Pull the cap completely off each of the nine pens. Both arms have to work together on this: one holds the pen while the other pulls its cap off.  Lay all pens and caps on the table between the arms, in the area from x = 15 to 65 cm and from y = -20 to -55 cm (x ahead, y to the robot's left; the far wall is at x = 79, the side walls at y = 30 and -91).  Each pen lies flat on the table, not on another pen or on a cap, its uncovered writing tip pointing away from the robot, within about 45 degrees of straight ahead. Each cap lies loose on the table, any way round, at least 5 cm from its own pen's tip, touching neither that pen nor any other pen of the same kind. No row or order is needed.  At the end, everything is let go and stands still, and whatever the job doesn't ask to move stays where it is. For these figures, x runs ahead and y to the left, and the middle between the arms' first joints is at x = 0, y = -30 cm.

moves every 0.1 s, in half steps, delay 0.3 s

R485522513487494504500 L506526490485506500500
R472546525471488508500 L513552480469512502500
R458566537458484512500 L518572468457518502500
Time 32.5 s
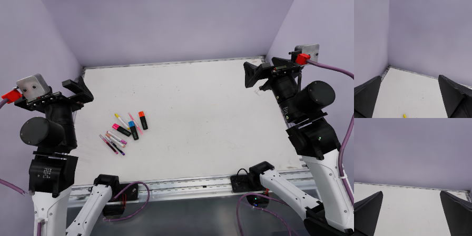C560 R566604355474484595596504527089 L423604336468484594594479528089

R449574541450480514500 L525572458454522500500
R446566536451478518500 L530568450456526498500
R447556527454476521500 L536572450454528498500
R448548521456476523500 L536576450451528497500
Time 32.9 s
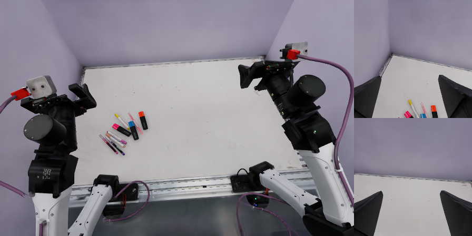C560 R563613359471498596595508529089 L423613335470499595595486529089

R445544520456476523500 L540576449451530497500
R441544521456476523500 L541574453452532499500
R442544523456476523500 L540576456451532501500
R444546522455478523500 L542578457451534501500
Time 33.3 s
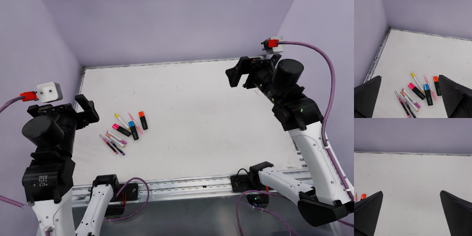C560 R556626365462521590592522533089 L425625328478523595596490525089

R446544521455478523500 L540576458451534501500
R443536520457478525500 L535572455451530503500
R444536522457478525500 L531570454453528503500
R444540522456478523500 L521542465468522503500
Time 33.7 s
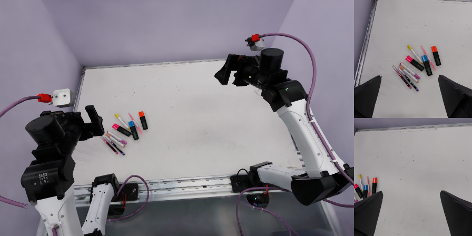C560 R548639371452541578587537533089 L429638322489547587599494516089

R444540522456478523500 L514518475484514502500
R444538524456478523500 L509500487496510501500
R444538522455478523500 L509490493502508501500
R460516511468484519500 L507488496504506501500
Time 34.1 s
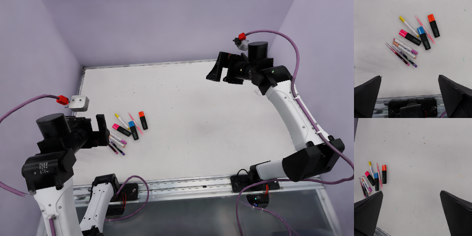C560 R541650376443554561580552529089 L432649316497567575600497506089

R463512508470484519500 L508486498504506501500
R466506503474486518500 L506486498504504501500
R463502510476486517500 L506486498504504501500
R471502506481488514500 L504486499504504501500
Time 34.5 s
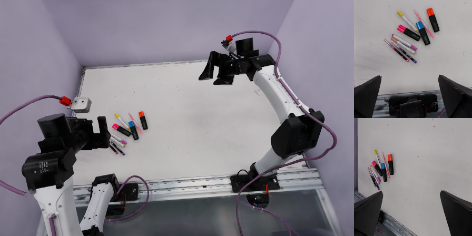C560 R535660381435562543574563522089 L432650315498568573600497505089

R475502501480490512500 L504486499504504501500
R477494500483490513500 L504484499504504501500
R478490502485492513500 L504484501506504500500
R480494502487492512500 L504484501506504500500
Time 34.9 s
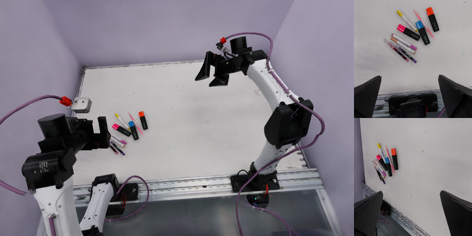C560 R531664383430564533571568518089 L432650314499569573600497504089

R481496499486492510500 L504484501506504500500
R481492499489492511500 L504484501506504500500
R482490501489492511500 L504484501506504500500
R483490499489494511500 L506484500506504500500
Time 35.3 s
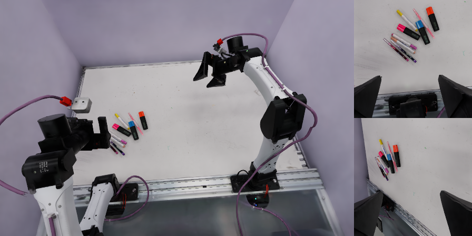C560 R529667384428564526569571515089 L432650314499569572600497504089

R485486498492494508500 L506484500506506500500
R488482495494496508500 L504484501506504500500
R490478494496496507500 L504484501506504500500
R492476494498496507500 L504484501507504502500
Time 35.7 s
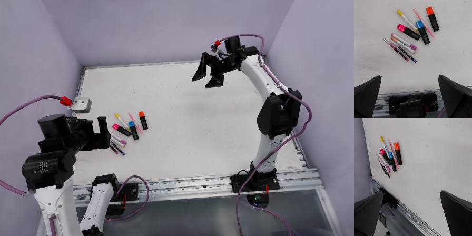C560 R528669385426564521567573513089 L432650314499569572600497504089

R493476496498496507500 L504484501507504502500
R491478496498498507500 L502484501507502502500
R491480496498498507500 L502484501507502502500
R491482496498498507500 L502484501507502502500
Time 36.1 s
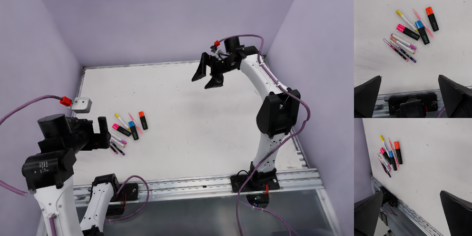C560 R527669385426564520567573512089 L432650314499569573600497504089

R493482496498498507500 L502484501506502500500
R493482496498498507500 L501484502506500500500
R493482496498498507500 L501484502506500500500
R493482496498498507500 L502484501506502500500
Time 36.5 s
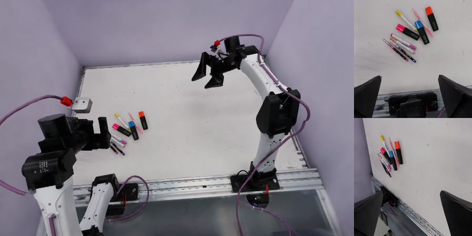C560 R527668385426564520567573512089 L433650314499569573600497503089

R493482496500498506500 L502484501506502500500
R493482498500498506500 L502484501506502500500
R495486497 L502484501506502500500
R496486499 L502484501506502500500
R496488499 L502484501506502500500
